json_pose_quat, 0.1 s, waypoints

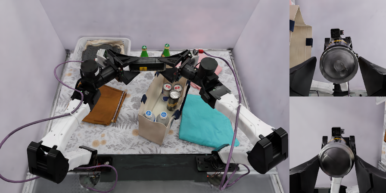R 315 -25 384, 63 77 -2, -5 1 -100, 58. L 311 79 382, 65 -76 -2, 3 -1 100, 80. Camera -193 39 971, 52 0 -86, 0 -100 -1
{"right": {"position": [0.315, -0.025, 0.384], "rotation": [0.663, -0.668, 0.255, -0.222], "gripper": 0.058}, "left": {"position": [0.311, 0.079, 0.382], "rotation": [0.658, 0.669, 0.253, 0.235], "gripper": 0.080}}

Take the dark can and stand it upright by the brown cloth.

{"right": {"position": [0.315, -0.025, 0.385], "rotation": [0.663, -0.667, 0.256, -0.225], "gripper": 0.017}, "left": {"rotation": [0.664, 0.666, 0.250, 0.231], "gripper": 0.040}}
